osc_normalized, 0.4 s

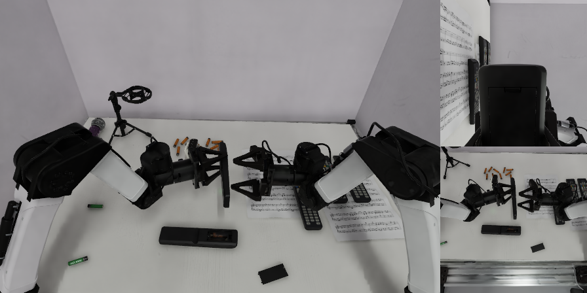R 325 -40 143, 0 100 0, 1 0 100, 93. L 378 -1 137, 34 -94 -1, 1 -1 100, 48. Camera -176 7 670, 76 0 -65, 1 -100 2

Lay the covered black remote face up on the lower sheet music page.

[-0.001, 0.071, -0.001, -0.005, 0.013, -0.010, -1.00, 0.000, 0.000, 0.000, 0.000, 0.000, 0.000, 0.22]
